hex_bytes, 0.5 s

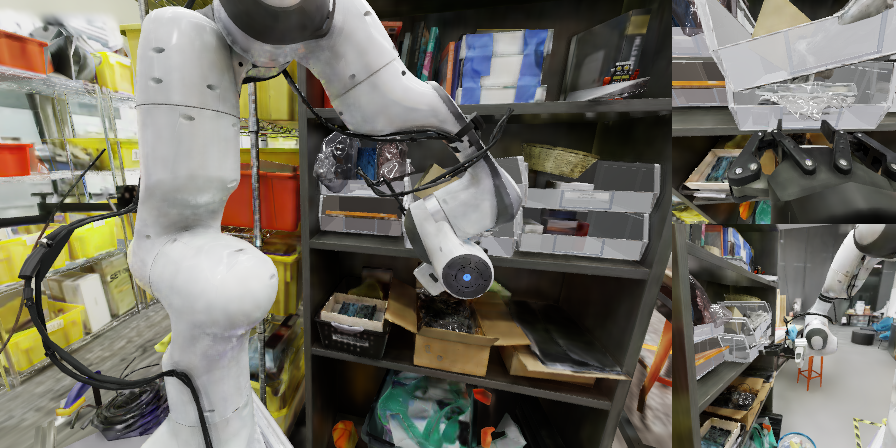R 297 253 706, 30 19 93, 95 0 -31, 70. Camera 289, 0 27 96, 100 -1 0

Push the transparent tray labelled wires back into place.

8377FF92580080080035F
